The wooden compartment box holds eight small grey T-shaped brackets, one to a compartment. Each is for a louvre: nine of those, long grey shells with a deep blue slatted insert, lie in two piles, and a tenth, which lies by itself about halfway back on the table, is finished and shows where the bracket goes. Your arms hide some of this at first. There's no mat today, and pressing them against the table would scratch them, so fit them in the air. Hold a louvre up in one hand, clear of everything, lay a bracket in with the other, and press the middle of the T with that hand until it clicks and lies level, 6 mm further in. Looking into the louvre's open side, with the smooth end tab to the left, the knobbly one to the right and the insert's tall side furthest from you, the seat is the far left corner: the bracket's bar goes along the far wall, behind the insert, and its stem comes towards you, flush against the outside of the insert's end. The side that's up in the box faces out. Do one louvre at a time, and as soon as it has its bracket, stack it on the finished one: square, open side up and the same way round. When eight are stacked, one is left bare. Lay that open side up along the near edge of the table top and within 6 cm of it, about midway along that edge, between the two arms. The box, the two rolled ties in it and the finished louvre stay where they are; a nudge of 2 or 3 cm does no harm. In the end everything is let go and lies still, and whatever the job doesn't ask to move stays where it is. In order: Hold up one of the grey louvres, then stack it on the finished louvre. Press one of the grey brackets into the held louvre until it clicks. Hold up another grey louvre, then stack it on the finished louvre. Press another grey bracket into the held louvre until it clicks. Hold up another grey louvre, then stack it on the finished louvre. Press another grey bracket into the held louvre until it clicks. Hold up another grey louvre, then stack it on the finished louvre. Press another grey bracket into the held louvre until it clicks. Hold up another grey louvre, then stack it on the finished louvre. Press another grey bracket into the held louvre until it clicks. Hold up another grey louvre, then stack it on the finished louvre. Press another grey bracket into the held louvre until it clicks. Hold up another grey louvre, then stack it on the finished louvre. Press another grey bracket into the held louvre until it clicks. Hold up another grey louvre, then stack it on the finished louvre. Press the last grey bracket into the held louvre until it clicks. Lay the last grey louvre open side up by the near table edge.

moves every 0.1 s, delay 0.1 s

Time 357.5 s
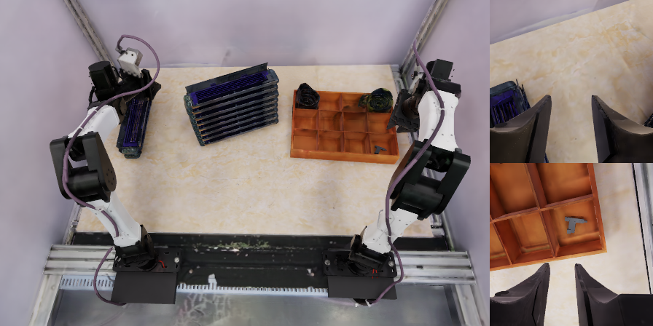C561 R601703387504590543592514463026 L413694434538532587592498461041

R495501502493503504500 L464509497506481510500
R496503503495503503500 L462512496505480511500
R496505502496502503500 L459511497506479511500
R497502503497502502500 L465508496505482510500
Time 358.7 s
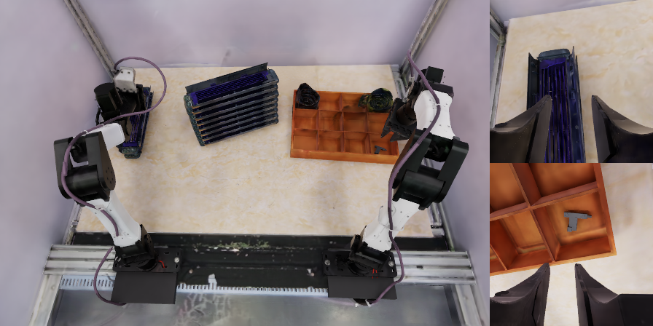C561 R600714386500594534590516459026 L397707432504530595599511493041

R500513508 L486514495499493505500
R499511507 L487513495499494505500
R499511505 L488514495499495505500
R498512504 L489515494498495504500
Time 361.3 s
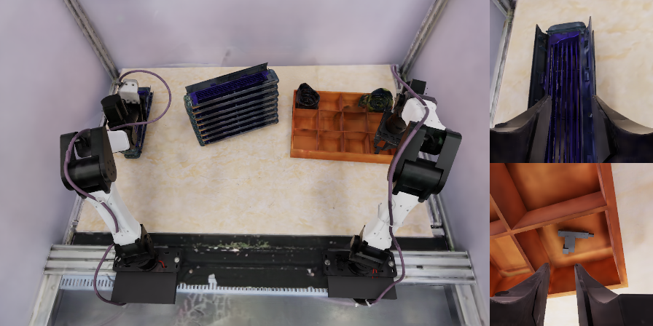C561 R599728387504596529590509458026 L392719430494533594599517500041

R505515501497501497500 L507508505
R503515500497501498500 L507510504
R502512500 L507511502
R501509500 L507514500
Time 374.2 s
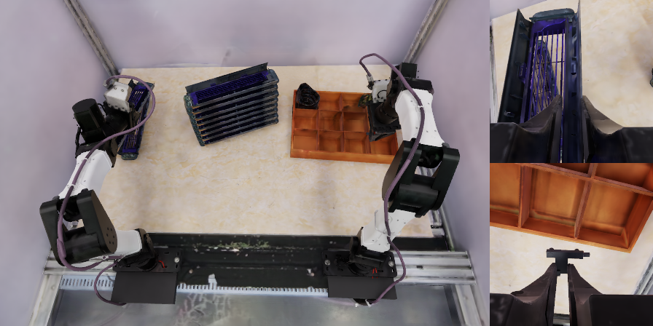C561 R585707382493595531599504510011 L405691402523534591595514471018

R479487489501477500500 L515453476505512501490
R478487488501476500500 L517448475506513501490
R480487490502479500500 L516453477506512501490
R479488489502478500500 L519453473505513501490
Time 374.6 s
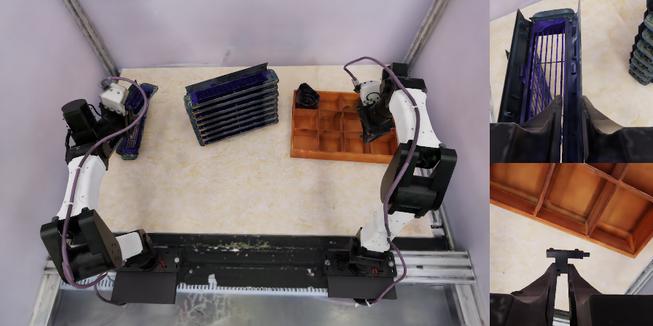C561 R579706380488596527595503530011 L409684394532534588592512462018

R479488488501477500500 L521454471505514501490
R481490488501479501500 L519459474504513501490
R479490487500478501500 L522459471504514501490
R478490486500477500500 L525460468504516501490
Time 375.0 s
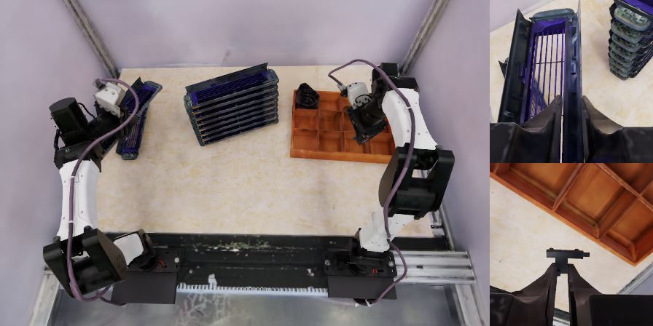C561 R573705378484596523587502549011 L413674386543532584586513451018

R480490487501479500500 L523465471504515501490
R478489486501477500500 L527465468504517501490
R478489485501475500500 L531467466504519501490
R482491486500480501500 L527472472503516500490
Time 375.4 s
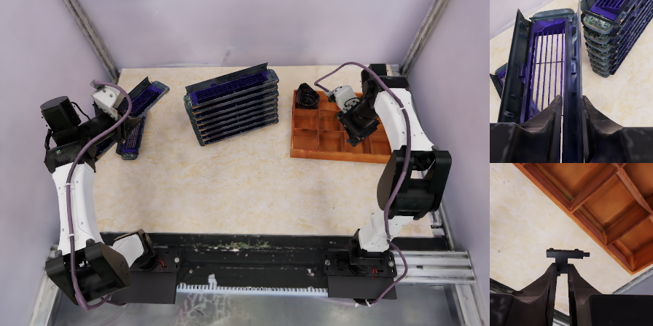C561 R568704376482596520577501564011 L418668380552532579580513442018

R479491485500478501500 L531475471503518500490
R478491484500476500500 L535477469503520500490
R474490483500472500500 L541481468503522500490
R472490481500470500500 L546483467504525500490
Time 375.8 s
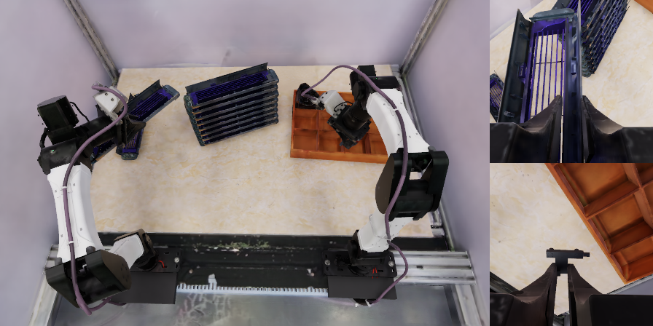C561 R561703373480597514560501580011 L426664373564533569569513429018

R474490480500470499500 L548491468504525499490
R475490480500470499500 L546497470504525499490
R476490480500470499500 L545504474504524499490
R478491481500471499500 L544513476502523498490
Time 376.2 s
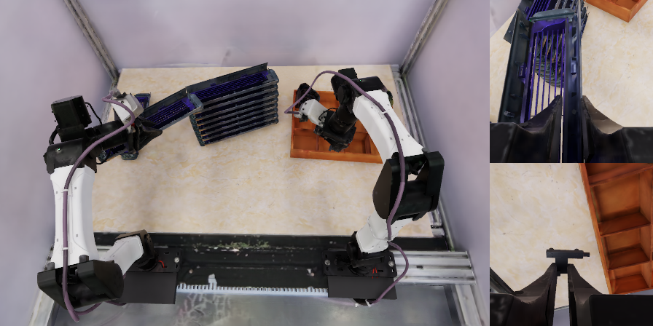C561 R552702370479597507534501594011 L439665366579532553551515415018

R485492484501478499500 L533513482501518498490
R486491485501478499500 L531514486503517498490
R486491484502478499500 L531513489505517498490
R489492485501480498500 L529511490505515498490
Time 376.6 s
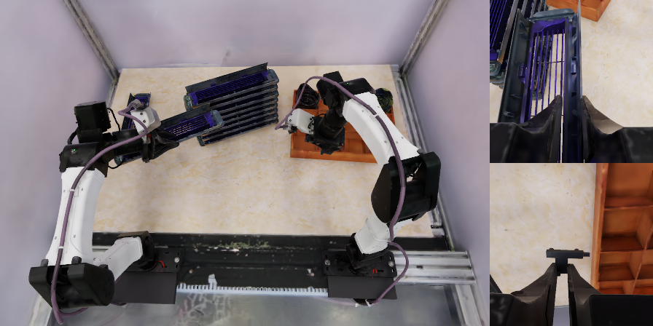C561 R547702367479598504516500599011 L447672362585533540539512409018

R487492485501479498500 L531513490504516498490
R487493484501478498500 L531514493505516497490
R490493486501481498500 L527513494505514497490
R488492484501479498500 L528518494504515497490
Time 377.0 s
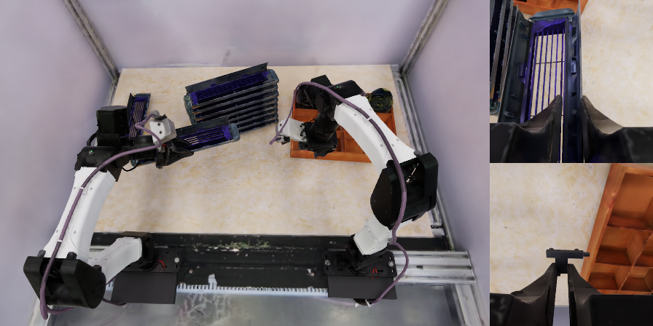C561 R541701364480598500493498600011 L457681358591533525523511403018

R487492484501477498500 L529517495505515497490
R490492485501481498500 L526510495505513497490
R488492485501479498500 L527514494504514497490
R488491485502477498500 L528515495505514496490
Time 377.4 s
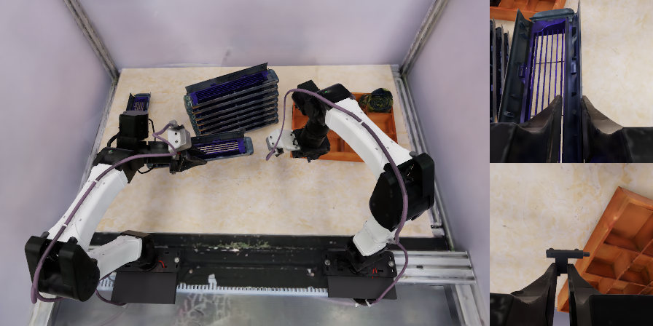C561 R536701362482598497475498597011 L464688357593534516513511401018

R491491487502481499500 L524511496505512496490
R489491486502479499500 L526516494503513496490
R489491485502477499500 L527516495504514496490
R492492487502481499500 L523510496505513496490
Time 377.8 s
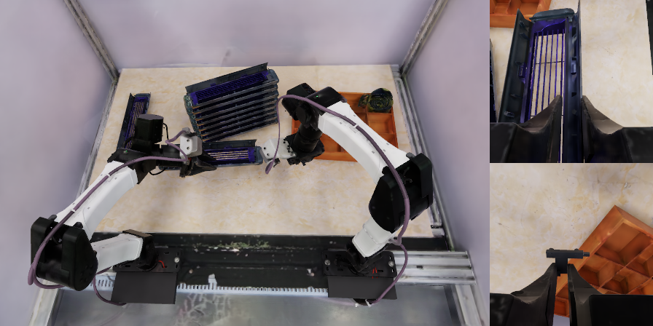C561 R531700359484599496459497591011 L469695356594534507504511401018

R489492485502479499500 L524514494504513496490
R489491485502478499500 L525514494504514495490
R485491483502473498500 L529517493504515495490
R483491482503471498500 L529520492503515495490
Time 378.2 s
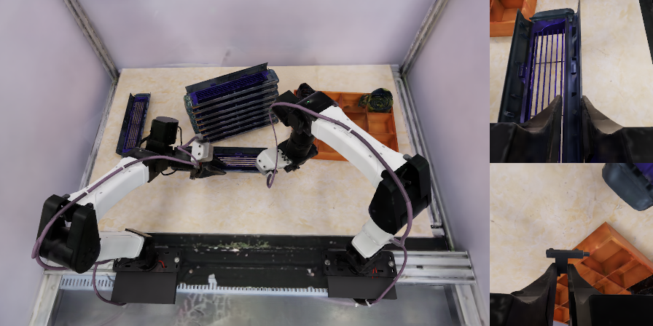C561 R526699357486599495441496581011 L476703355594534497493511401018

R484492483503470498500 L525516493504513495490
R485494484503471498500 L523510494504513494490
R486495484503470499500 L521506495504512494490
R485496484503470499500 L519505495503511494490
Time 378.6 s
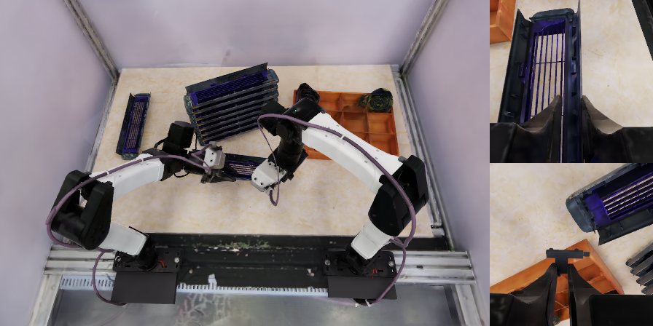C561 R519698353489599495421494561011 L482712354593534488483511402018

R486500485502471499500 L517500495503509494490
R487504486502473499500 L515496496504508494490
R493504490501481499500 L512492496503507494490
R499510493501487499500 L510491496503506495490
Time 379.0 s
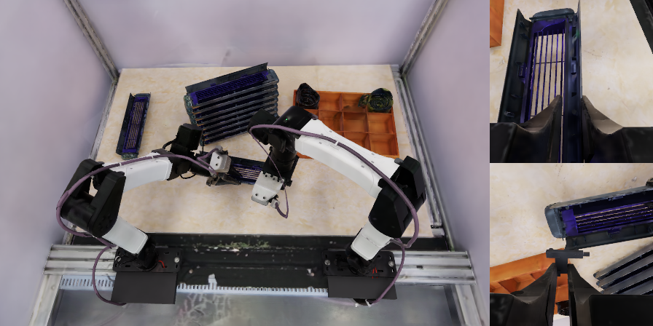C561 R513698349490599495408493538011 L485716354593534483478512403018

R503514494500492499500 L509491496502506495490
R504517494499494498500 L509491496502506495490
R503513494500495499500 L509491496501506495490
R503511495500496500500 L508490496501505496490
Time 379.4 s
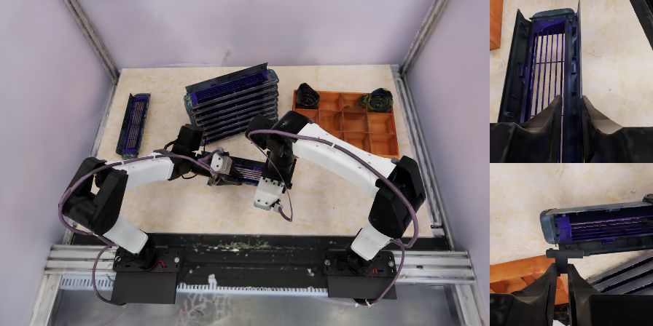C561 R512701348491599495405493532011 L486717354593533482477513404018

R504512495500497499500 L508488497501505495490
R505512495 L508487497501505495490
R505510495 L507487497501504495490
R505508494 L507488498501504496490
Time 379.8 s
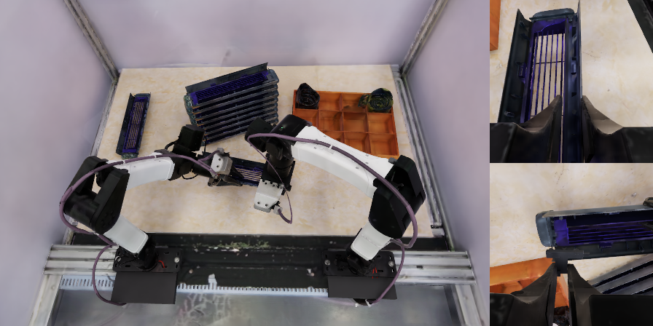C561 R512704348491600495405493531011 L486717353593533481476512404018

R505505494 L506490500502503497490
R505503494 L503492501
R506503494 L501497501
R507503493
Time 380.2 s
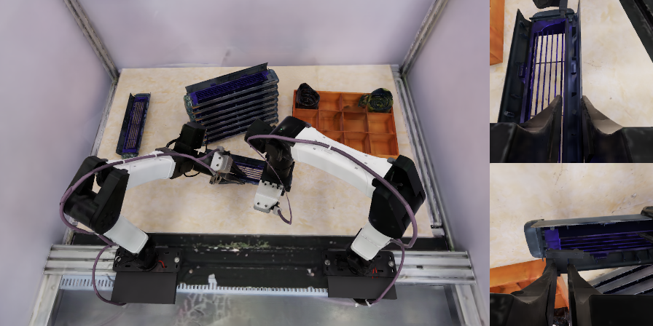C561 R511705349491600496405493530011 L488714353593530478473515405018

R506502494 L499502499
R504500496 L499502499
R501499498 L499501500
L498502499
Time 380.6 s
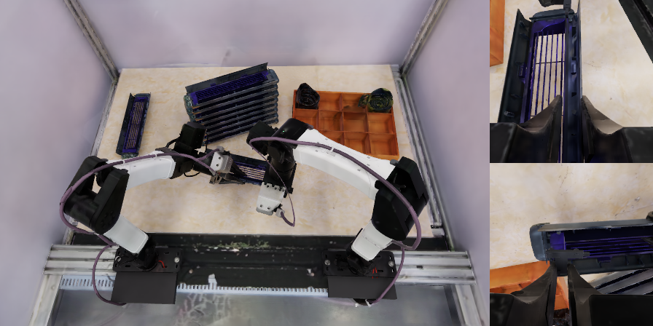C561 R512706347491600495405493529011 L488714353593529478473515405018

L499502499
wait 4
R501503500
R502504499498500499500
R503508499497500497500
R503510499497500496500
R503512499496500495500
R503514499495500494500
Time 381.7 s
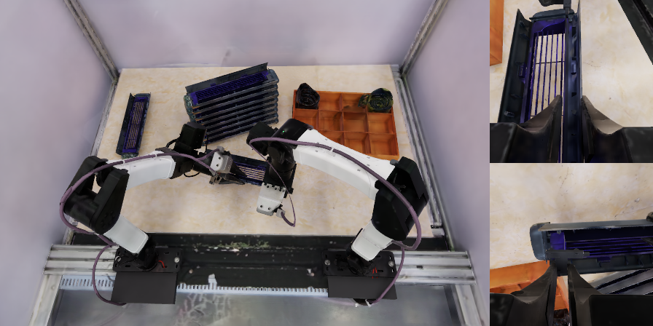C561 R512706347492600495404494528011 L488714353593530478473515405018

R503515499495500494500
R503513500496500495500
R503510500497500496500
R503508500497500496500
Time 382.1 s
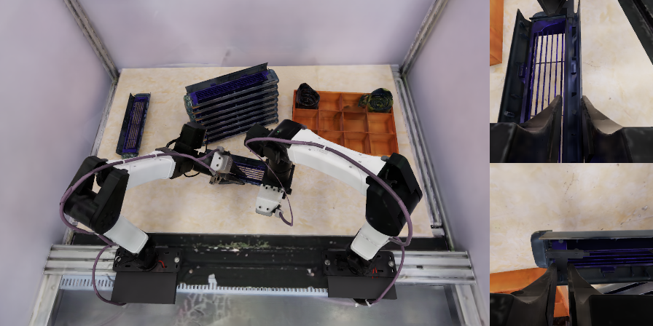C561 R513709347496600492404498528011 L488714353593530478473515405018

R503508500498501497500
R503507500498501497500
R503505500498501497500
R503505500498501497500
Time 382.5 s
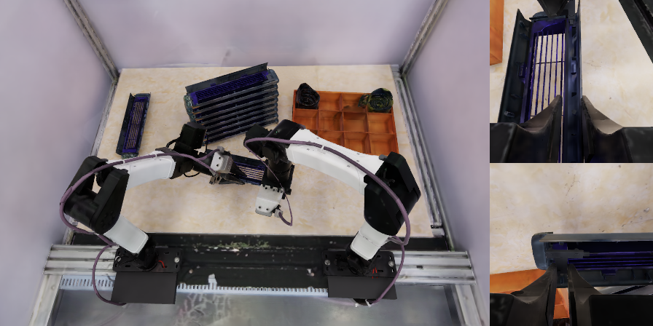C561 R513710347496600491404499528011 L488714353593530478473515405018

R503505500498501497500
R503504500
R502502501
hold
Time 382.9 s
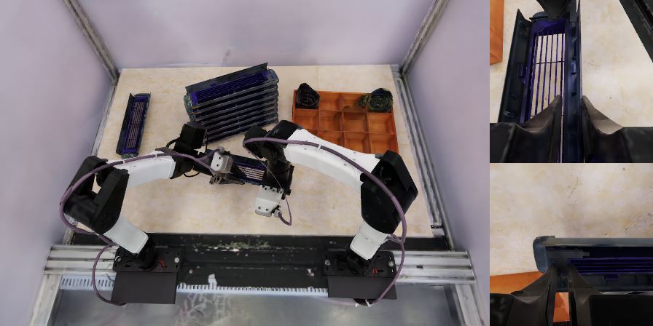C561 R513711347499599490404502528011 L488714353593530478473515405018

hold
hold
hold
R499498501
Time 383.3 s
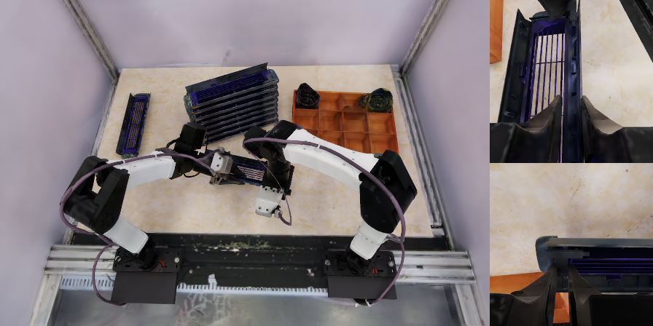C561 R513712347500599489404503528011 L488715353593530478473515405018

R498498501
R498498501
R498498501
R499498502
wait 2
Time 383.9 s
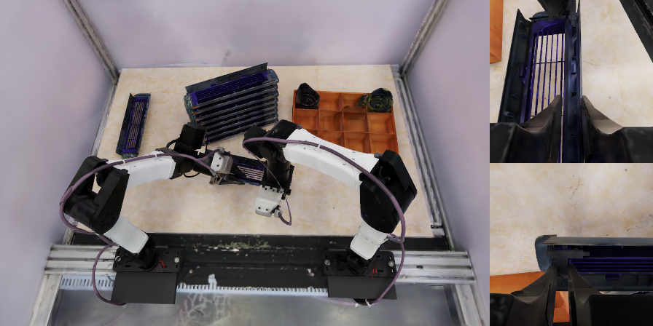C561 R513711347499599489404502528011 L488715353593530478473515405018

hold
hold
R499500501
R499501501
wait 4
R500502500
R500502501
R500503500
R500503501
R500503501500500500508
R500503501500500500508
R500503500500500500506
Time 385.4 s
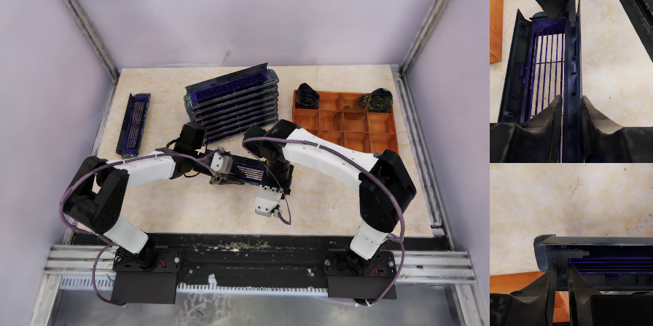C561 R513711347499599489404503528018 L488715353593530478473515405018

R500502501
R500502500
R500502500
R501500500
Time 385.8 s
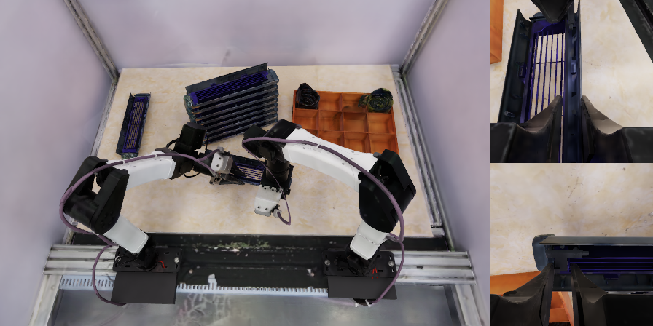C561 R513712347499599489404502528018 L488715353593530478473515405018

R501497499501500501500
R502491499503500503500
R502484499504500505500
R502481497504500507500
R501480495503500508500
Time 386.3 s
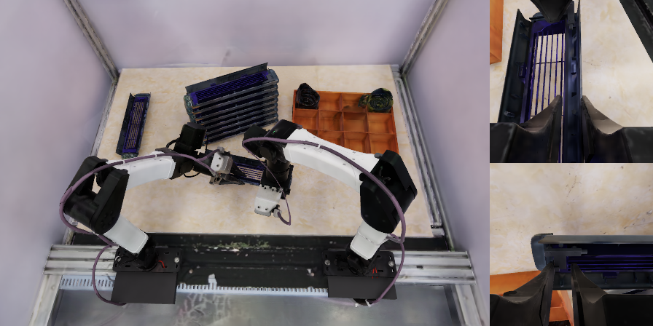C561 R512710347497600491404500528018 L488715353593530478473515405018

R500485491498500509500
R499492487494500510500
R499497486492499509500
R498500487492498506500
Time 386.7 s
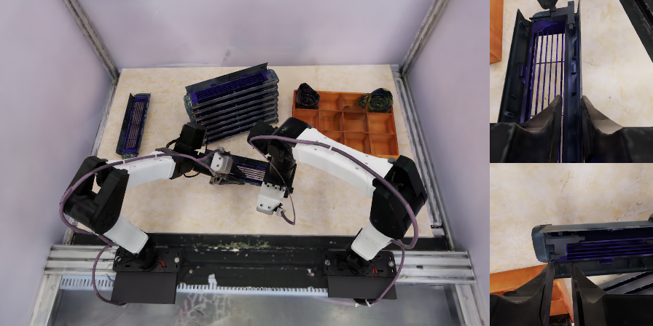C561 R513707347491599491405494530018 L488715353593530478473515405018

R496501489493497505500
R497501490494498504500
R498503491495498502483
R499505492495498500483
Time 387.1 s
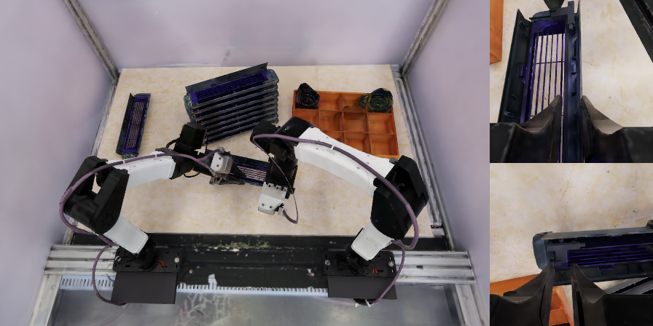C561 R512707346488598487405492529014 L488715353593530478473515405018

R499505493495498500491
R499505493495498500500
R499503493496498501500
R499501493497499501500
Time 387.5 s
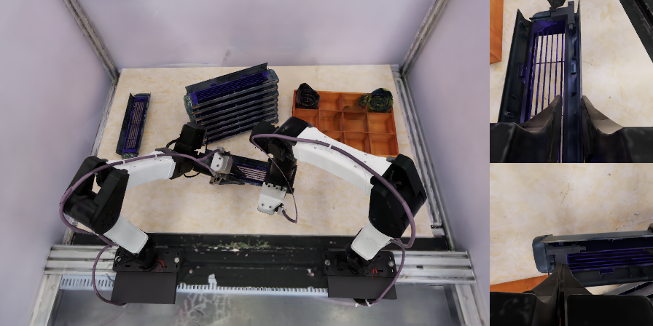C561 R512709345488598486405493529000 L488715353593530478473515405018

R500501493497499501500
R500501493497499501500
R500501493497499501500
R500500495
R501499496
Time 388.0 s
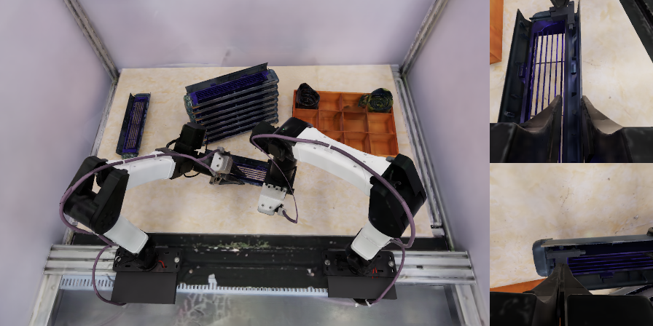C561 R512709345488598484405493529000 L488715353593530478473515405018

R501499497
R501499498
hold
hold
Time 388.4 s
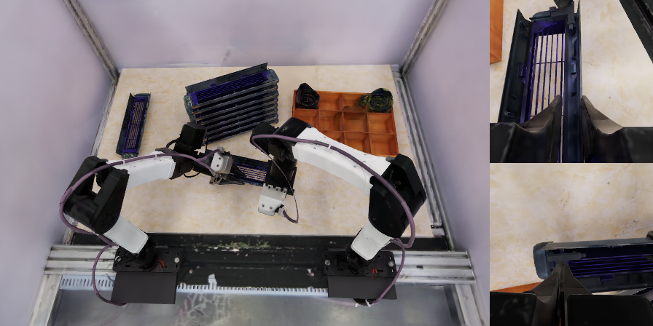C561 R512709344488598482404493529000 L488715353593530478473515405018

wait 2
R500501500500500499500
R500504500499500498500
R500509500498500497500
R500513500496500496500
R500514500496500495500
R500516500496500495500
